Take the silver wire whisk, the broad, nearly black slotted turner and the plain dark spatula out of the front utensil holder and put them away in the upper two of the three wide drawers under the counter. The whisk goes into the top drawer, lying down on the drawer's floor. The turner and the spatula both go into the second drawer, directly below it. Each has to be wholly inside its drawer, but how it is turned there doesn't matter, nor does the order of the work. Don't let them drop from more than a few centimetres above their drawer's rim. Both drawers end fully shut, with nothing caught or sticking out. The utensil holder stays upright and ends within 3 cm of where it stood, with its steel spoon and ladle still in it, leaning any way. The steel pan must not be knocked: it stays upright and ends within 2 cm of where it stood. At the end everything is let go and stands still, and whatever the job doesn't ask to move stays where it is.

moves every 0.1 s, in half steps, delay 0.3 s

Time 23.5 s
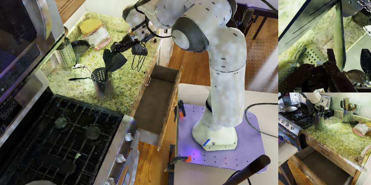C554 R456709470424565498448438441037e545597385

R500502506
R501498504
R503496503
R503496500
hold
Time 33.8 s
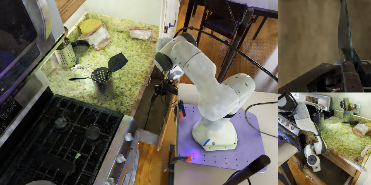C554 R527831481448583481415450516004e540675435

R509518511503506494533
R509514508503506494533
R509512506504504493531
R510512504504504493522
R509512503503504494513e507500504
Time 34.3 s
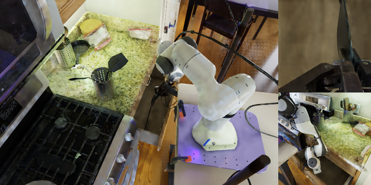C554 R528835482448583481415450516011e542680436

R507508501e509500506
R504504501
hold
hold
hold
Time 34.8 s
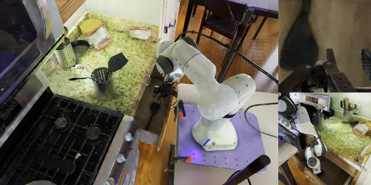C554 R529837483449585484414452518038e542680436

hold
R499498496
hold
hold
hold
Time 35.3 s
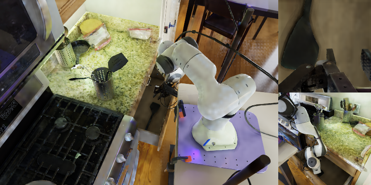C554 R529837483450585484414452518038e543680436

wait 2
R503458503
R503420506
R504368510
R507326510
R507300504
R504288493e491308472
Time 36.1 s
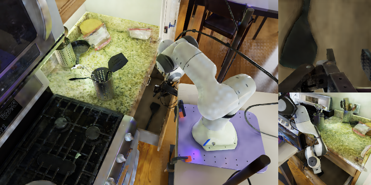C554 R529832485450585484414452517038e542674436

R500286480494500503500e497310460
R497290472493502504500
R491294460494504506500
R484300453496506507500
R473304439497508509500
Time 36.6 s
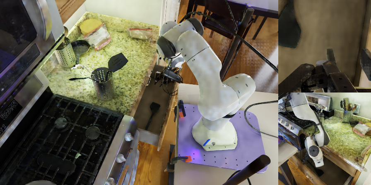C554 R530803492451586486413453516038e542651434

R463306430499510507500
R451310418500514511500
R445312413502516513500
R441316409504516518500
R441320406506514523500
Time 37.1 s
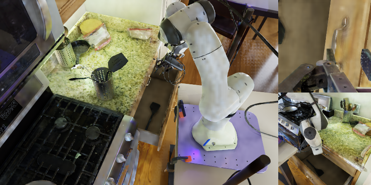C554 R526767489448585489415451519038e545621420

R437322404507512530500
R434324404509512537500
R430326403509510545500
R426328405509510551500
R428340410510510552500
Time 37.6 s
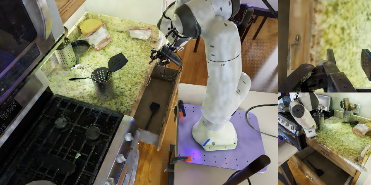C554 R515740479439579496422441521038e554601402

R430350414512508551500
R441378426510504544500
R450400437509504537500
R468434455506502525500
R478462468503502517500
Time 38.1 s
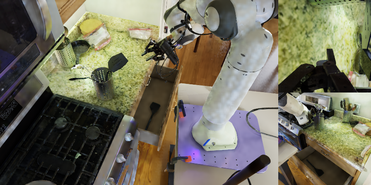C554 R502710466420559504443421521038e573589383

R487480479503500511500
R489490486502502510500
R489494489501502507500
R489494489501502507500
R490494490501500507500
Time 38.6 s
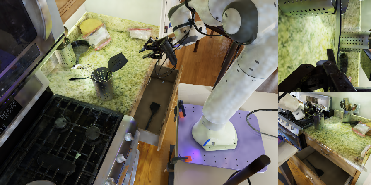C554 R499702461415553505449416519038e580587377

R493494493
R499494499
R500494500
R501496501
hold
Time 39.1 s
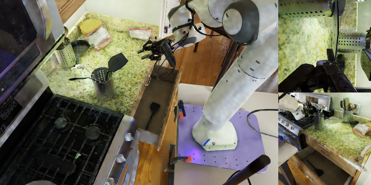C554 R497702460414551506451415519038e581587376

hold
hold
hold
hold
hold
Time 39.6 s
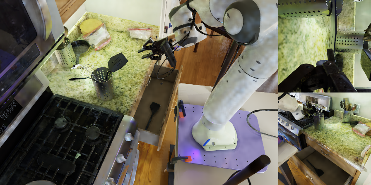C554 R498701460413549506452414519038e581587376

R482514502
R465524502
R441540503
R427556506
R415566512
R410570518500498494500
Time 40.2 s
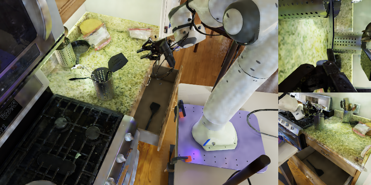C554 R494702459412548507454413519038e578587378

R413568521500498494500
R420564522500498494500
R432556520
R444548520
R456538519
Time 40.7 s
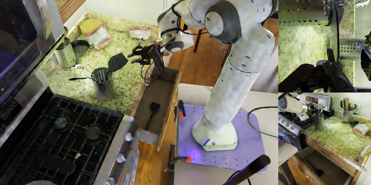C554 R482709459412548506454413519038e568589383

R463530517
R473522513
R480518511
R486514509
R489512509
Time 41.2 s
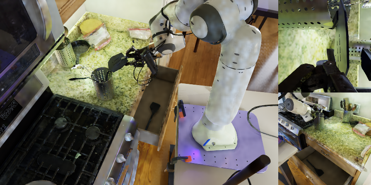C554 R474715460413549506453414519038e559592387

R489512506
R489512506
R492512506
R494510506
R497506506
R501502504
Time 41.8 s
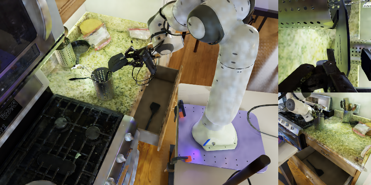C554 R473716461413549506453414519038e557593388

R503498503
R504496501
R503496500
R501496499
R500496497
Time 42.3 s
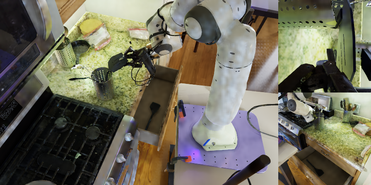C554 R472718462414550506452414519038e555594389

R500496497
R500496497
R501496499
R501496499
R501496499500500500463
R501496499500500500463
R501496499500500500466
R501496499500500500476
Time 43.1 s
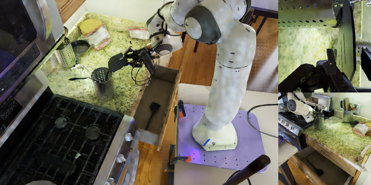C554 R472718462414550506452414519036e556594389

R501498499500500500485
R503500497499500499495
hold
hold
hold
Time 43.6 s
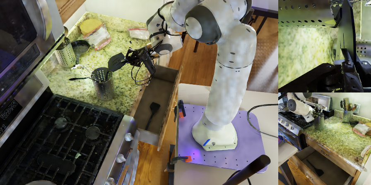C554 R472717462413550506452414519003e556594389

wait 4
R501482499
R501466499
R500434500
R500412500
R500388497
R500376494
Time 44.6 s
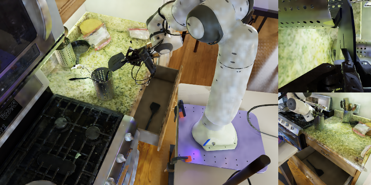C554 R472715462414550505452415519003e558593387

R500368489
R500366486
R500368486
R500372486
R498384487
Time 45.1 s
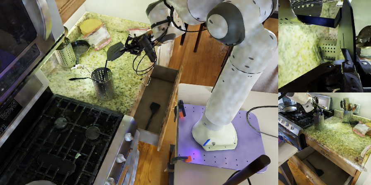C554 R472692463414550506452415519003e572588378

R497394489
R497418492
R496438496
R494466500
R493488501
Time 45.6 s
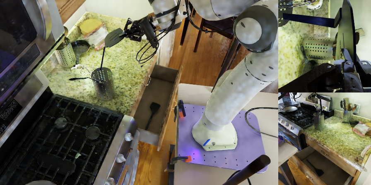C554 R473670462413550506452414518003e584586370

R492502503
R490510504
R492510506
R492510506
R492510506
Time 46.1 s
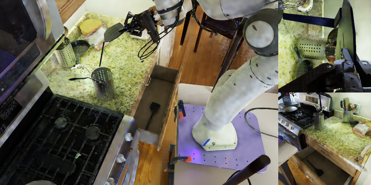C554 R473663461413549506453414519003e589586367

R492510506
R493508507
R494504509
R496500507
R499498504
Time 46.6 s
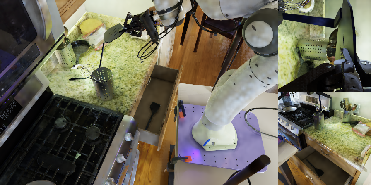C554 R473664460413550506452414519003e588586367

hold
hold
hold
hold
hold
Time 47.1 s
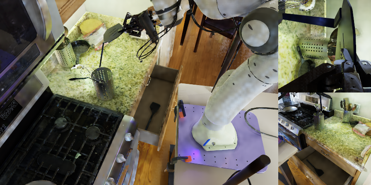C554 R472665462414550506451415519003e588586367

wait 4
R530484515501512499497
R560472533503526497497
R595470546503534494497
R621474546500536494497
R635504534494528497497
R637530526490520499497
R634570514484508502497
R630596504479496504497
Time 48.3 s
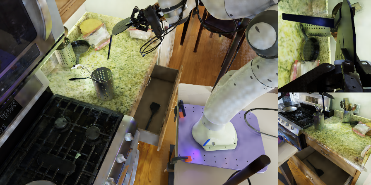C554 R484661471418553520452416526003e591587365

R624616499476488507497
R622624499476482510497
R619630505476480510497
R615634509477480509497
R613636516479480507497
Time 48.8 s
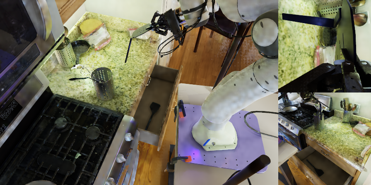C554 R509673475418554518456419539003e595587364

R613636524477480506497
R608638527479480504497
R604644532479480502497
R585648533480482500497
R568650533480486497497
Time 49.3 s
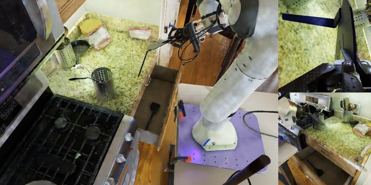C554 R532695474413549502458423548003e585588380

R544652532482490496497
R527652529483492495497
R504648527486494492497
R490646524487496490497
R479642524489498489497
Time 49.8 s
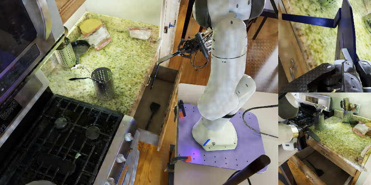C554 R547721477414550489453433557003e568600409

R475642523489500486497
R476646527489504483497
R476648527487506482497
R478648528487506482497
R479650527486506480497
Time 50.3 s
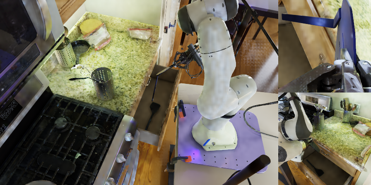C554 R545747477419555481447444564003e559617425

R479652527486506480497
R478652528487506479497
R478652528487506479497
R478652528487506479497e486616534
R478652528487506479497e490620530
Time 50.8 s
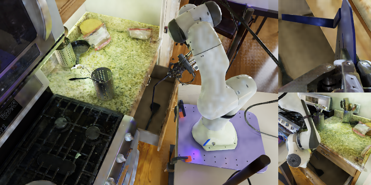C554 R540773478425562476443458571003e552635434

R478652528487506482497
R479652530487506482497
R480652528487506482497
R485642527490506485497
R486632526494504489497
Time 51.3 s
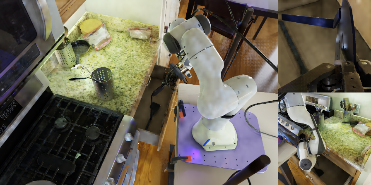C554 R536799478433568471440474576003e549654439

R492608526499504493497
R497590525
R500568525e531564505
R500552525e533548507
R500534523
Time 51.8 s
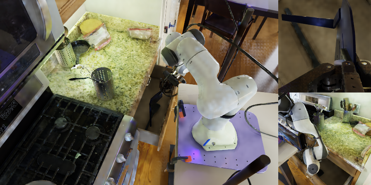C554 R533821479438571466440485578003e549673440

R503520520
R504512516504498499540
R503508511503498497540
R503508508503498497540
R503508506503498497534
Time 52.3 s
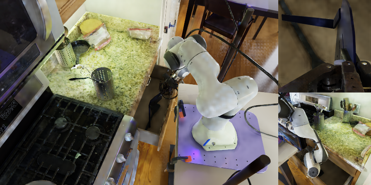C554 R533828481437571468442484580006e553680441

R504508504501498499524
R503506503501498499515
R501504501500500500506
hold
hold
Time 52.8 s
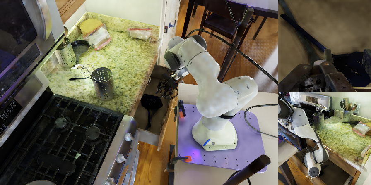C554 R533828482438572469441483579046e553681441

hold
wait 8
R527470501513504498500
R551440502527510496500
R585406502544514495500
R606376495554516497500
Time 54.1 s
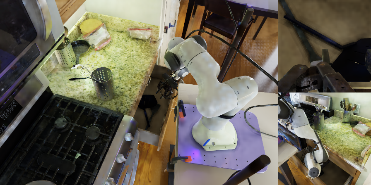C554 R533829482438572469441483579049e553680441

R627380479557508494460
R640396466555500492460
R645438452551488491460e548404505
R648476446548478491465e555450509
R621518451539464488474
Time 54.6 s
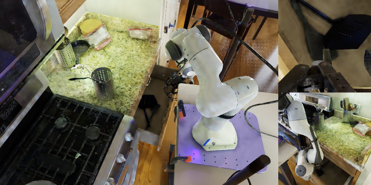C554 R550819485440579492445466576041e555666442

R597550461537456486484
R554582474527446481494
R521610481521438476500
R487604499517448480500
R463588509514458486500
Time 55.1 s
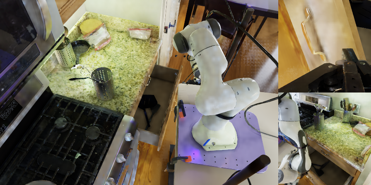C554 R573818477444583502432453556000e563660444

R455556515511472494500
R459530522513484498500e490526496
R466514526513492501500e503510500
R472504526513496504500
R465500527514498508500
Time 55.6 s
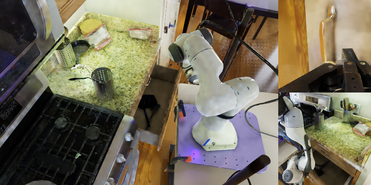C554 R567833476450586494418454533000e558672443

R448498533514500511500
R421498543517502517500
R397496550520504520500
R375496559523504522500
R359496564523504525500
